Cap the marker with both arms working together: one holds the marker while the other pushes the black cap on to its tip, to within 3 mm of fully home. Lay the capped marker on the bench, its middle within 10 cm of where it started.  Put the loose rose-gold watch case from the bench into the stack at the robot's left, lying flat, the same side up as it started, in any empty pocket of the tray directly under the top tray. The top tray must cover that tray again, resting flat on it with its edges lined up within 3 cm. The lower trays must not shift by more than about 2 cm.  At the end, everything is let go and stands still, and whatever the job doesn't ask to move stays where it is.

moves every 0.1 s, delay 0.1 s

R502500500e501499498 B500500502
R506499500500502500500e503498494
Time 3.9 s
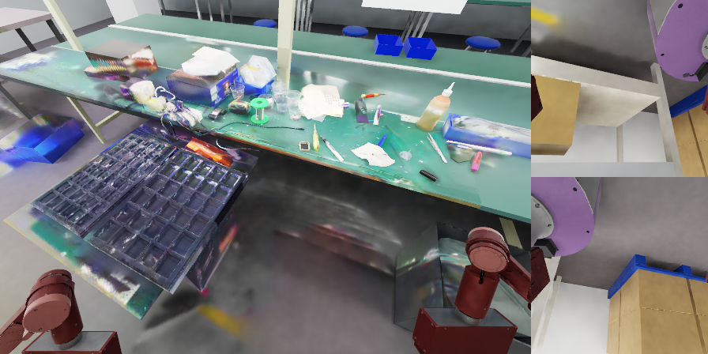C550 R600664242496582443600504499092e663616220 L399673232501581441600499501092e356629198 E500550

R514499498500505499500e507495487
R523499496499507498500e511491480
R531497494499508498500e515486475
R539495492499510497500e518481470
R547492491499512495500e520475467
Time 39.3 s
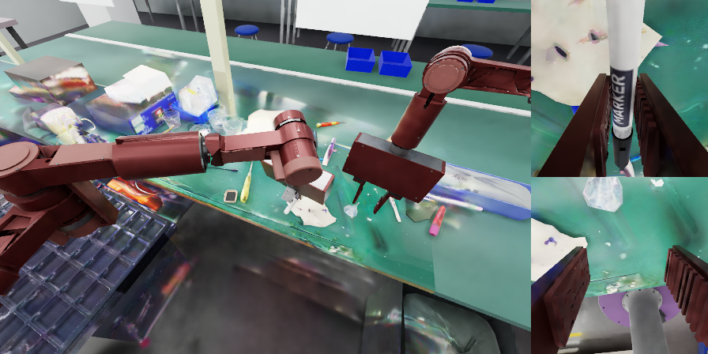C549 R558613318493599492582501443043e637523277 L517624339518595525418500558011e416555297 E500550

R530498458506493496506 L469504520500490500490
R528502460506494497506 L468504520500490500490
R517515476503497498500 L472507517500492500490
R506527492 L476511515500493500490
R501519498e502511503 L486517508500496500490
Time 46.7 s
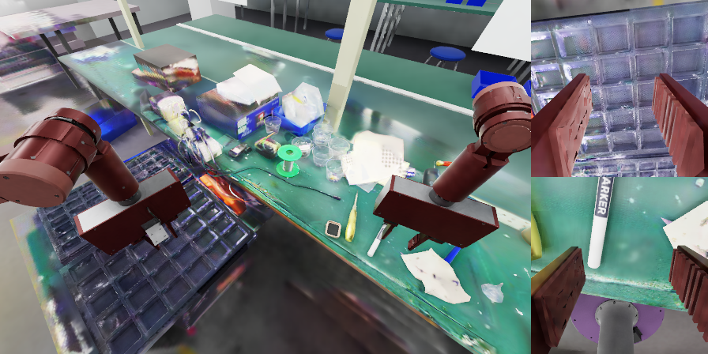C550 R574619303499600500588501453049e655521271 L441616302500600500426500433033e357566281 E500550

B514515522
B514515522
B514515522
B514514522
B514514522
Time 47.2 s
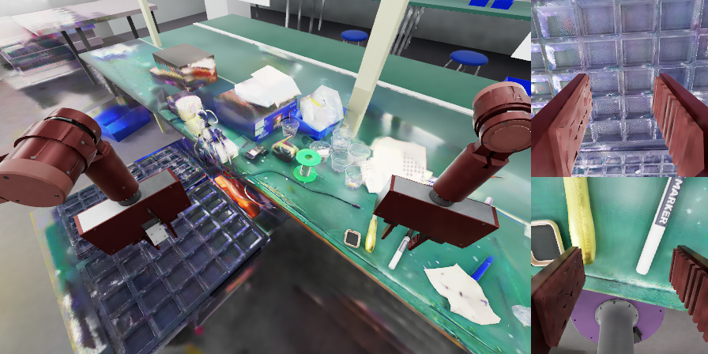C550 R574619303499600500588501453049e655520270 L441616303500600500426500433033e357566282 E500550

B514514522
B514514522
B514515522
B514515522
B510511517
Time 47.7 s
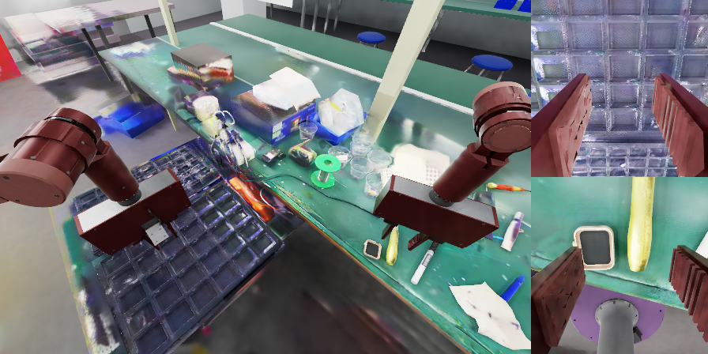C550 R572619303499600500588501453049e654520269 L440615303500600500426500433033e356566283 E500550

B507507511
B504503506
hold
hold
hold
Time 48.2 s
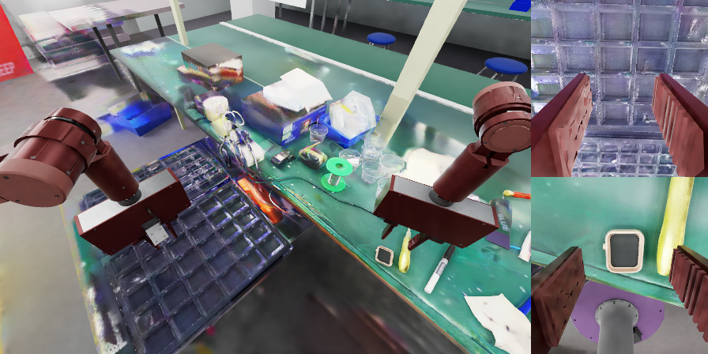C548 R577617306499600500588501453049e658519273 L444614305500600500426500433033e360566284 E500550

L501514505
L503527509
L504542512
L505551515e506532494
L505554515499501500500e508534493
L507554515
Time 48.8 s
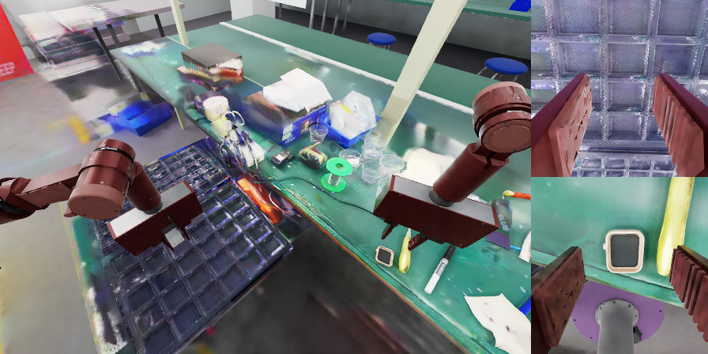C548 R577617306499600500588501453049e658519274 L446635312500600500425500434033e362575282 E500550

R499509498 L505551513
R497516495 L504548511500501500500
R495523493 L503544507
R494528493501500500500 L502540503e505521492
R496527495 L500535501e504520492
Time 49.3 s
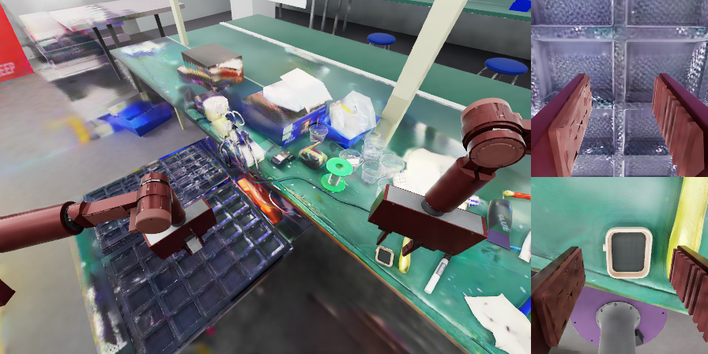C548 R575624304499600501588501452049e657521275 L448657317500600500425500434033e365585279 E500550

R499523498 L500532499
R500517499 L500523499
R500512499 L500516499
R500506500 L500508500
L500502500
